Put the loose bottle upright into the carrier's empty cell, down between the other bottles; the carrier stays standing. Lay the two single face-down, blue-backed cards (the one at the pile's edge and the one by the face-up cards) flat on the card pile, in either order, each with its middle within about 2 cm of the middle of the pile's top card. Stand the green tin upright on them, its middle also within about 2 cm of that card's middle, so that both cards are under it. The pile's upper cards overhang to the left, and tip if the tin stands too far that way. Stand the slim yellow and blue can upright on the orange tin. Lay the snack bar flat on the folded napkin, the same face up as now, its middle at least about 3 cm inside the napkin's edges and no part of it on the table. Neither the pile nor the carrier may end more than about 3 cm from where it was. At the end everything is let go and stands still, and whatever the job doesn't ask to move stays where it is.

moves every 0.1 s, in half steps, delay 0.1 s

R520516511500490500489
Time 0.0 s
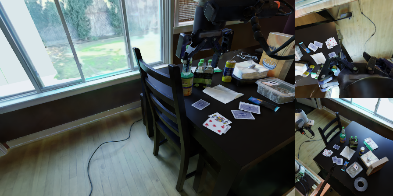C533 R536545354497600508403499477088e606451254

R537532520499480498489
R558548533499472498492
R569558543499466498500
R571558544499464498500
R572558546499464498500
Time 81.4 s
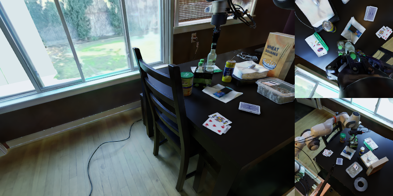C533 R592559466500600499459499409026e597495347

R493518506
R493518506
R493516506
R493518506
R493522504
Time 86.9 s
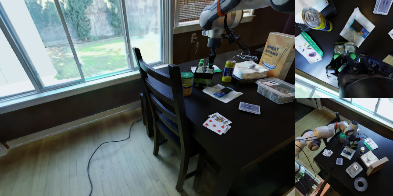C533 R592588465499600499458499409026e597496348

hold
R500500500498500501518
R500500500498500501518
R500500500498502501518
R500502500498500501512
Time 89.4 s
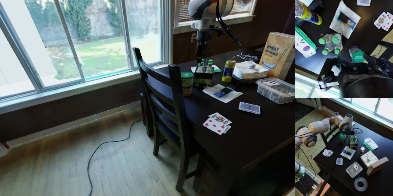C533 R571576456499600497451497413088e591486341

R455508444505546496500
R458510448505552496500
R462512448505556496500
R465518450505558496500
R470522453506554498500
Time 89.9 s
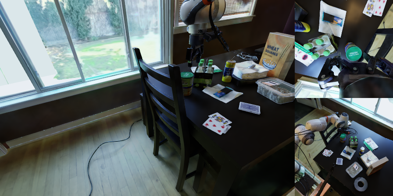C533 R560579449500600497429498430088e586482338

R480518460506542500500
R491520469506530500500
R502520477504520501500
R507520479505514503500
R506518484505510503500
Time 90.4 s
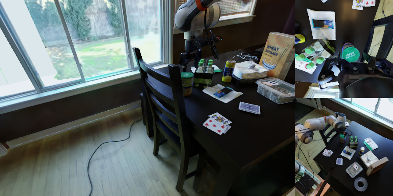C533 R555584445501600497416500445088e583481336

R504518486505510503500
R502518487505510503500
R501518489505508503500
R501520489505508503500
R500516492505508503500
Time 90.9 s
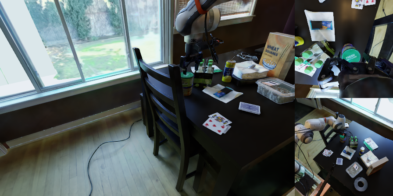C533 R556588444501600498415500447088e583481336

R500512494505506503500
R500508494505506503500
R503506495505506503500
R503504495505506503500
R503504495505506503500
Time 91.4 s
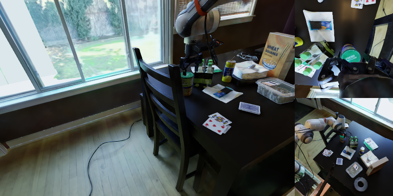C533 R555589444501600498415500448088e583481336

R502502493
R502498491
R502494491
R502490491
R500490494
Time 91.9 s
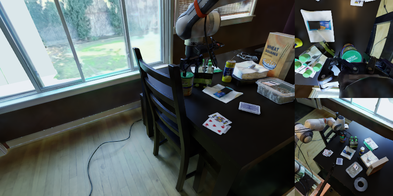C533 R556590444500600500413500450088e582480336

R501494496
hold
hold
R499504502
R499504502
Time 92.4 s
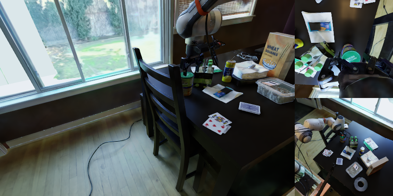C533 R556589442500600500413500450088e582479335

R499502504
R499502504
R499502504
R499502504
R499502504
R499502504
R499502504
R499502504
R499502504
R499502504
R497516505
R495528506
R495540510
R491544511
R487538518
R484530523
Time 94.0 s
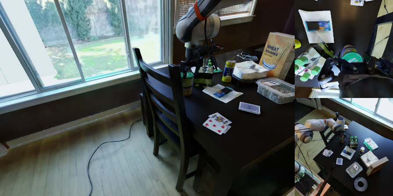C533 R556594443500600500413500450088e582481336

R481518528
R481512528
R483508526
R483506521
R485506521
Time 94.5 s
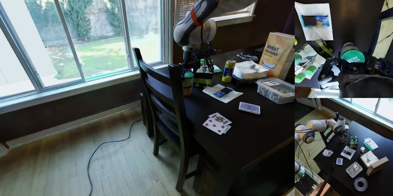C533 R553598447500600501414500450088e581486339

R487506518
R489506513
R492504507
R494502502
R496500499496500499473
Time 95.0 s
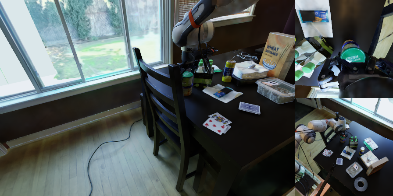C533 R552598450500600502414501449088e580489341

R495500497496500499473
R496500499496500499475
R497500497496500499475
R497502497498500501475
hold
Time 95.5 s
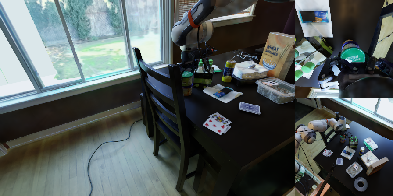C533 R552598450500600500414500450087e580490342

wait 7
R503478497
R507454496
R532454480
R558454464
R572458454
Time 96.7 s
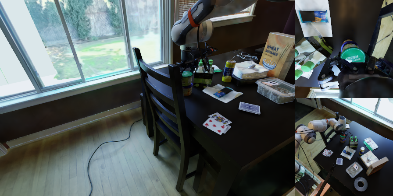C533 R552597449500600500414500450087e581489341

R586464444
R590468438
R592472436504496501490
R593474432504496501490
R595476431506494500490
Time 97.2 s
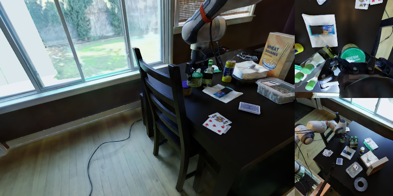C533 R565597441500600497412498452087e586481337

R595476433506494500490
R597474432506494500490
R597474432506494500490
R596474435508496500490
R596474435508496500490
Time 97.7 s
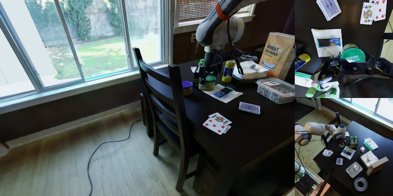C533 R580598431500600496413498451087e592473331

R595474433508496500490
R596474435508494500490
R596474435508494500490
R596474435508496500490
R594474435509496502490
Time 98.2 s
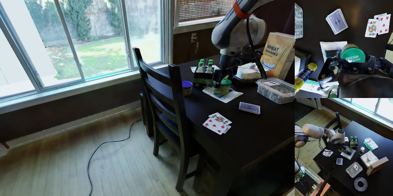C533 R596599421500600496413499451087e597467325

R592474436509496502490
R592474438509496502490
R590474438509496502490
R589478439509496502490
R585482440509496502490
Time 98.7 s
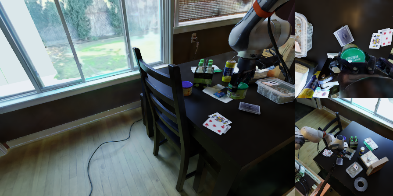C533 R612600410500600496413498451087e601463320

R578484446509496502490
R562492457509496502490
R549498467508496500490
R537500477508496500490
R527494486508496500490
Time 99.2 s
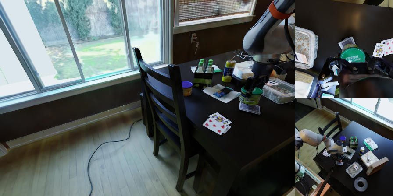C533 R623604402500600496413498451087e605461317

R521496494508496500490
R518498499508496500490
R518502503508496500490
R518506503508496500490
R516508506508496500490
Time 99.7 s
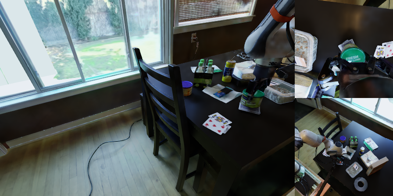C533 R624606400500600496413498451087e605462318

R516508506508496500490
R517504508508496500490
R517498508508496500490
R517492508508496500490
R515488508508496500490
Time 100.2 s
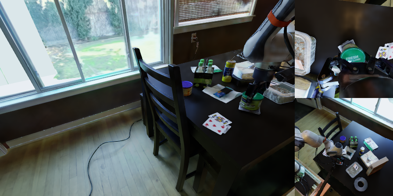C533 R624609399500600496413498451087e605463320

R515486508508496500490
R515484508508496500490
R514486504506498500490
R510488499
R505488496
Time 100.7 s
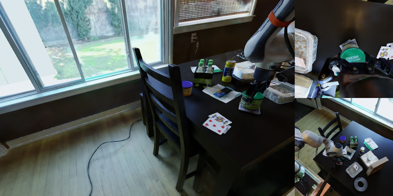C533 R625609401500600499414500450087e606463320

R500490494
R498490494
R497494497
R498496499
hold
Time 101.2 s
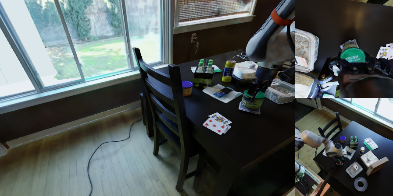C533 R626608400500600500414500450087e606462318

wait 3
R500508500
R499512498
R500518500
R500522500
R499524504
R500528506
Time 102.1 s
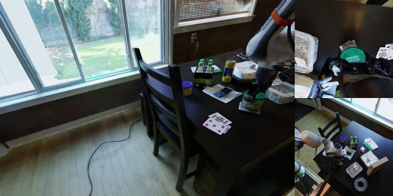C533 R626608399500600500413500450087e606462318

R500530508
R500532508
R500532508
R499532511
R499532511
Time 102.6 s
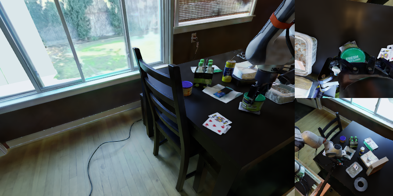C533 R626611399500600500413500450087e606463319

R500500500
hold
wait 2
R500500500500500500514
hold
hold
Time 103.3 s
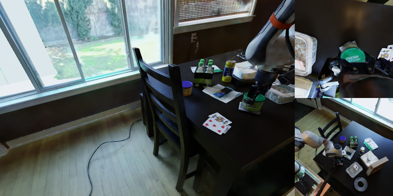C533 R626611399500600500413500450087e606463320

hold
hold
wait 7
R510500483
R518498468
R521472465
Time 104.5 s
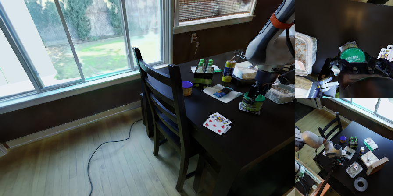C533 R626611398500600500413500450088e606463319

R522446467
R518410497504500501500
R516384518
R511398547503500503500
R511424568505500503500
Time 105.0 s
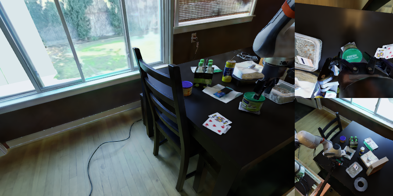C533 R629600398499600503413501451088e606459312

R514452583503500503500
R512476592504500505500
R511488601502502508500
R508494608502502508500
R508498612502502508500
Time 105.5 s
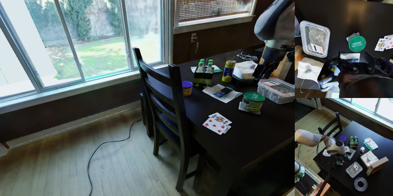C533 R631589411498600509413503451088e607458311

R506498615503502510500
R504498615503502510500
R504498615505500509500
R504498615505500509500
R504500615505500509500
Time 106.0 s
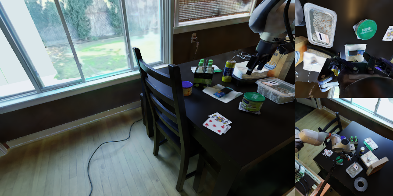C533 R632585429496599515412503453088e608463319

R504500615503500510500
R505500617503500510500
R503500618505500509500
R503500620505502511500
R501500618505502511500
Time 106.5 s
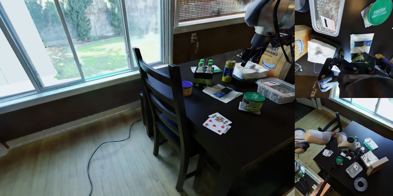C533 R633580447493598520411503454088e610470328

R501500618505502511500
R501504618505500511500
R499508613503502510500
R498512602503502510500
R496516588503502510500
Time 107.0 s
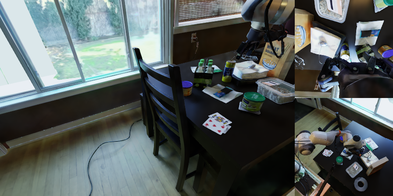C533 R635576464490596526411503454088e612480336

R495518570500502508500
R493526556498504509493
R491532546498504507493
R489536541498504507494
R487538535498504507500
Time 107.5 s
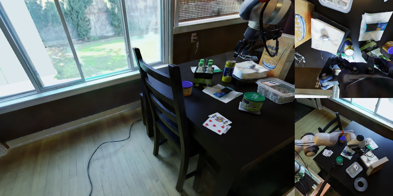C533 R635577473489595528411503454081e614488342

R486538531498504507500
R487536529498504507500
R487534529498504507500
R487530527498502507500
R488526522498502507500
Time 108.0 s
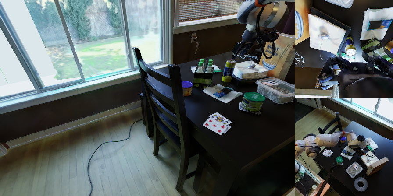C533 R635580477488595529411503454081e614492344

R488524516495502506500
R489522512495504506500
R489520512495504506500
R488520510495504506500
R491518511
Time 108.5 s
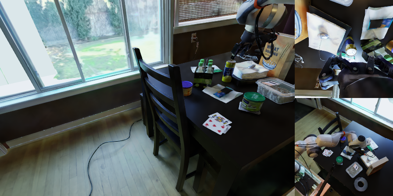C533 R635581478488595528411501455081e615495346

R493510512
R496500509
R500494506
R501492502
R499494498
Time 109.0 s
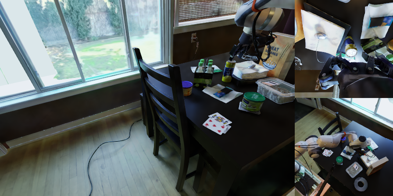C533 R633584479486595527410500456081e615498347

R501498496
R501500496
R501500496
R501500496
R499500496
R499500496
R499500496
R499500496
R499500496
R499500496
R499500496
R499500496
R499498496
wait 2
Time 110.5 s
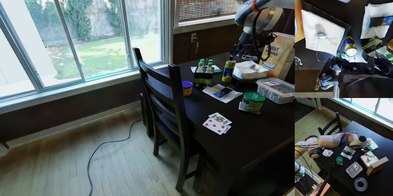C533 R634583479486595527410499456081e615498347

R499496498
R495516504
R490532507
R488536510
R490542517
R494544523
R495544526505500496500
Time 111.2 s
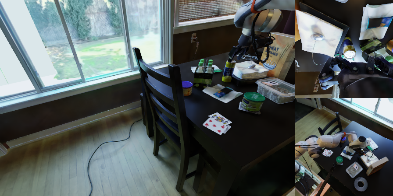C533 R632587478485596525410498455081e615499348

R498536530507500496500
R501532533507500496500
R503528532508500498500
R504528534508500498500
R504528536508500498500
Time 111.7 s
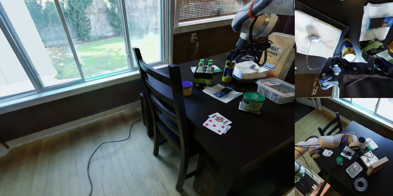C533 R630592478485596524411497455081e614501349

R502528537508500498500
R504524536507500496500
R504518536507500496500
R506514534507500496460
R505510532507500496460
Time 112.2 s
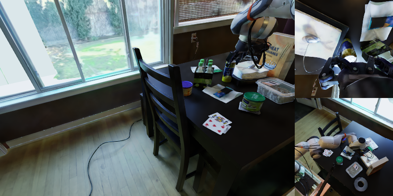C533 R630594479485596524411497455080e615503349

R505510530507500496460
R505512530507500496467
R503512526505500496476
R504512522505500496478
R506512519505500496478
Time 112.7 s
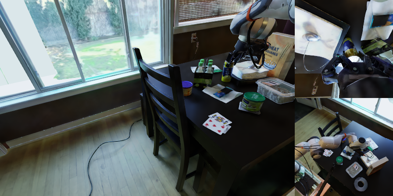C533 R630594480485595526411498455058e615504350

R507512517503500497478
R506512515
R505512511
R507512508
R506512507
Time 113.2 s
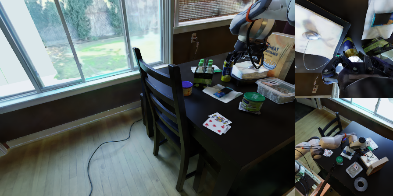C533 R630594482485595527411499455058e615506350

R506512507
R506512505
R506512505
R505512503
R505512503
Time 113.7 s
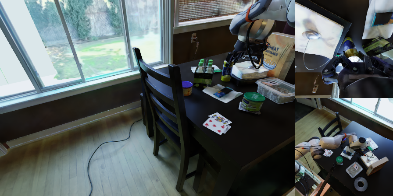C533 R630594482485595527411499455058e615506350

R504512501
R504512501
R504512499
R504512499
R501484498
R498458499
R492430494
R486404487
R473392464
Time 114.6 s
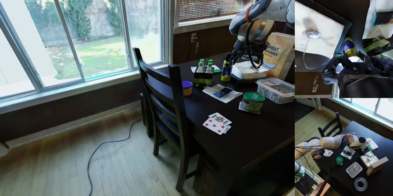C533 R630594483486595527411500455058e614506350

R463386438
R460394418
R458406398
R454418384
R453424372
